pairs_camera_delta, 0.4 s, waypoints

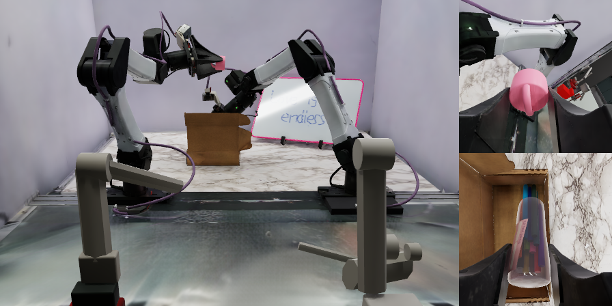R -42 -58 1479, -73 64 23, 3 -32 95, 41. L -38 -273 1268, 96 -21 16, 5 -47 -88, 43. Camera 461, 0 -96 -29

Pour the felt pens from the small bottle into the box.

R: position x=+21 y=-3 z=-18 rotation rx=-3.9 ry=+3.8 rz=-14.5 grip=-41 | L: position x=+0 y=+0 z=+0 rotation rx=-0.1 ry=+0.0 rz=+0.0 grip=-43
